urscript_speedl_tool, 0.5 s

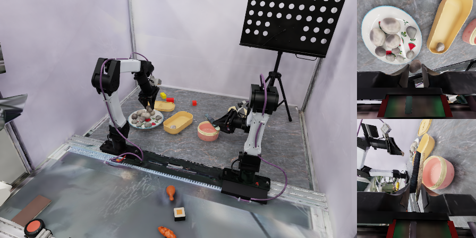R 195 713 1014, -79 18 58, 37 90 22, 32. L -153 687 1137, 28 95 13, 89 -20 -41, 35. Camera 817, 0 56 83, 100 0 0

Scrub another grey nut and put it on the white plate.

speedl(in_tool([0.000, 0.000, 0.000, 0.00, 0.00, 0.00]), a=5) # right
rq_move(255) # right
speedl(in_tool([0.012, 0.021, 0.126, 0.11, 0.04, -0.06]), a=5) # left
rq_move(255) # left
